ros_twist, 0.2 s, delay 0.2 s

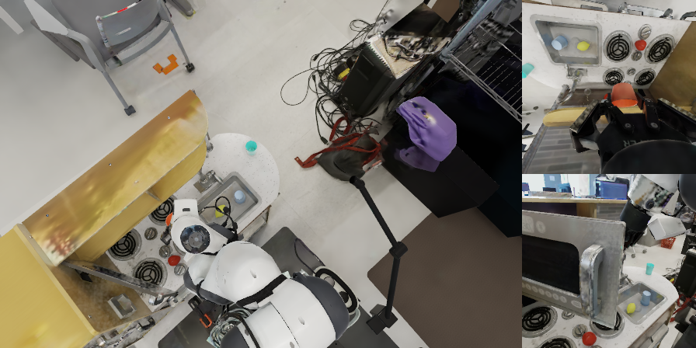R 583 10 335, 41 13 -91, -15 99 7, 57. Camera 284 -105 1478, 21 -17 -96, -64 -77 0

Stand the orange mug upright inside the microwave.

twist: {linear: {x: 0.024, y: 0.112, z: 0.036}, angular: {x: 0.03, y: -0.21, z: 0.37}}
gripper: {position: 0.017}
